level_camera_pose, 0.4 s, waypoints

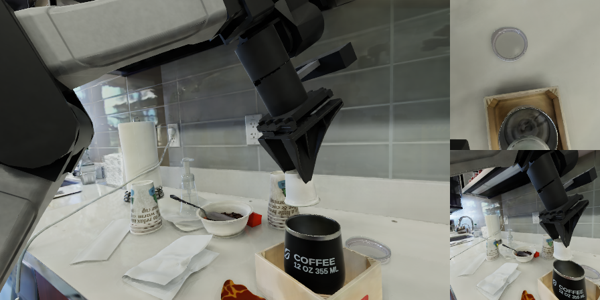R 101 71 322, 47 86 20, 38 0 -93, 30. Camera 272, -1 9 100, 100 7 0
R525518331547586520538500407030

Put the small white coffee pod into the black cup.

R525517331548586520538500407020
